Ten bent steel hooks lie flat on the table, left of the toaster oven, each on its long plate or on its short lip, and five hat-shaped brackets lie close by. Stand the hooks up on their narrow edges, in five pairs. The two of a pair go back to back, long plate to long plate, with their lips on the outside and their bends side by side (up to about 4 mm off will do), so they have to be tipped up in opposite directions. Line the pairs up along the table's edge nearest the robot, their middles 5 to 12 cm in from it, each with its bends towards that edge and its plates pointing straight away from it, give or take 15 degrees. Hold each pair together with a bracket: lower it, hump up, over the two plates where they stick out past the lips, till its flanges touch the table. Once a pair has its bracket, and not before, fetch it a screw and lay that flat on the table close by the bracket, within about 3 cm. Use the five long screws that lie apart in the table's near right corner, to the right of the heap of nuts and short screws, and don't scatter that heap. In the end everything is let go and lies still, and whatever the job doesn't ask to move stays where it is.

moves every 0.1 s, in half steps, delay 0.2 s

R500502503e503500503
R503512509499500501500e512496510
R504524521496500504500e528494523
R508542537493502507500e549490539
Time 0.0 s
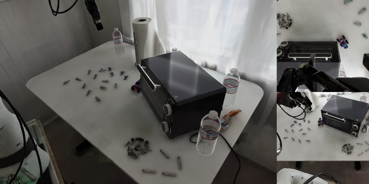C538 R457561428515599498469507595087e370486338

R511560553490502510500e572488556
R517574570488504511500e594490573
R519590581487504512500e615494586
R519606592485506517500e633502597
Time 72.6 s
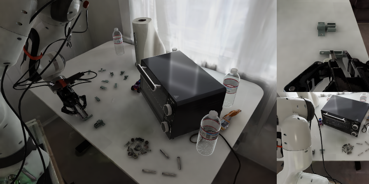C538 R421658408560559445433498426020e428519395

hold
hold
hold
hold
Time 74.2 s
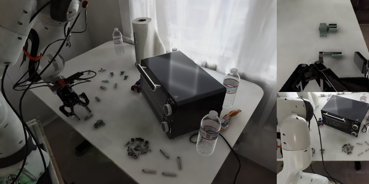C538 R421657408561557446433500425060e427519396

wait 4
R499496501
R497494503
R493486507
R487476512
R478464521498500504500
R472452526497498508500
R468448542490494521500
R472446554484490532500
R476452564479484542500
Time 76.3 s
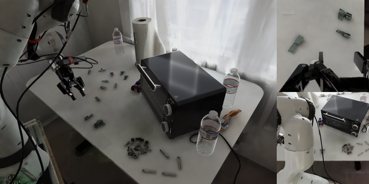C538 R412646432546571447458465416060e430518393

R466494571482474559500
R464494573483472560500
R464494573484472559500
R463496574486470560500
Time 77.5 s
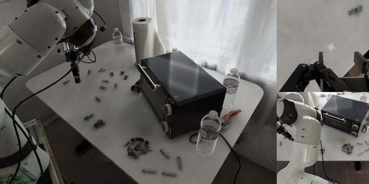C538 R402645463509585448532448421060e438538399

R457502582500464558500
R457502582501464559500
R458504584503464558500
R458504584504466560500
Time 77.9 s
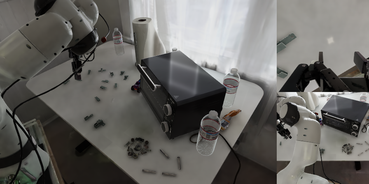C538 R398646475495586449559461429060e437547404

R460506585506466558500
R460512582507466557500
R461516578509468553500
R464516564507474545500
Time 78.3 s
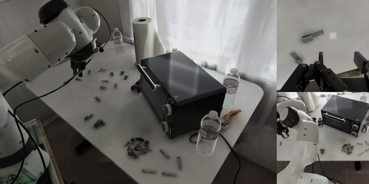C538 R395648484485585449575477438060e433555408

R469518552506480536500
R475518540505486528500
R479514531504488524500
R482508522504492518500
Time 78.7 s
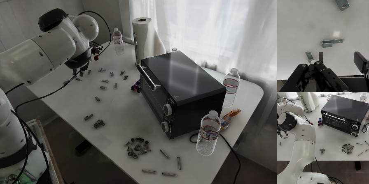C538 R392652492476583450584493447060e426564413

R485504517504494516500
R488502514504494513500e477498511
R488504514503494511500e477494511
R491506514503494509500
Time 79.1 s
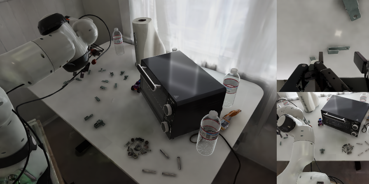C538 R391655493473582450585496448060e424567414

R494506517506494506500
R494504520507494504500
R494500520508494506500
R495496521508496506500
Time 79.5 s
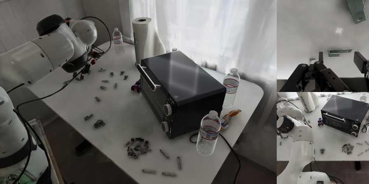C538 R390657492471580448585497448060e422568415

R494494520508496506500
R494494520508496506500
R492494518508496506500
R494494517507494504500
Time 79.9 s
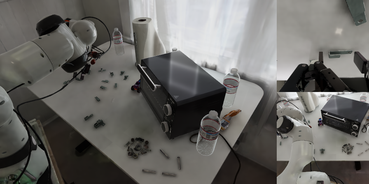C538 R390658493471581448585497448060e422568415

R497494514506494503500
R501492510
R501492507
R503496503
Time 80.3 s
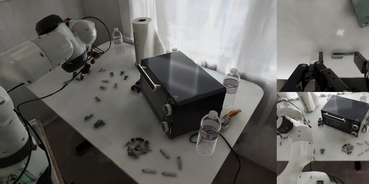C538 R389658494470581450586501449060e421568416

hold
R500502497
R499504496
R499502496
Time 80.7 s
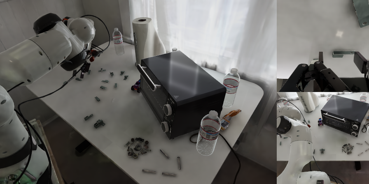C538 R390657495471582450587501451060e420567416

R497502497
R497502497
R497502497
R497502497
R497502497
R497502497499502501460
R497502497499502501460
R497502497499502501460
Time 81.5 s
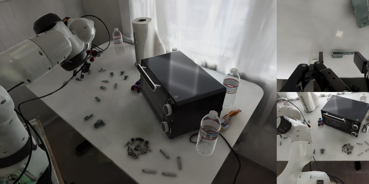C538 R390657495471582450587500451058e420567416

R499500499499502501460
R499500499500502500460
R500498500500502500470
R500498500500502500479
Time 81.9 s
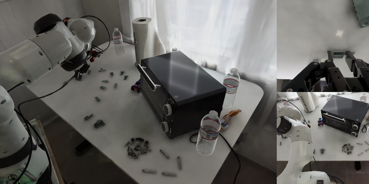C538 R390657495471582450587501451026e420567416

R500498500500502500480
R500498500500502500480
R497498500500500500480
hold
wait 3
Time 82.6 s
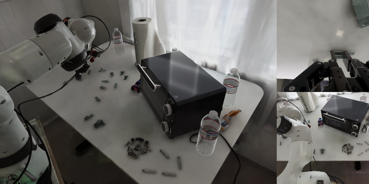C538 R390657495470581450587501450021e420567416

hold
R503500500
hold
R503500500
R503496500
R503490500
R503472497500504497490
R506458494500506497490
R512448483499518490490e546438476
R519444471498528483490e563422462
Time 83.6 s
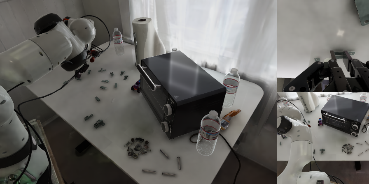C538 R389656495469581450586501449021e421566415

R524454461496538479490
R530470450495544474490
R531484443495548474490
R528492440495550474490
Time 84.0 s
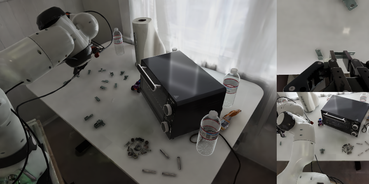C538 R390649494466582454577496436020e428560412

R527494438494552476490
R526492440494552476490
R524490441494552476490
R526488443494552476490
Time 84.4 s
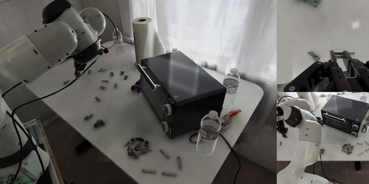C538 R393648488463584461557487419020e439553403

R527488444494552476490
R528488446492554477490
R530490447492554477490
R532492447492554477490
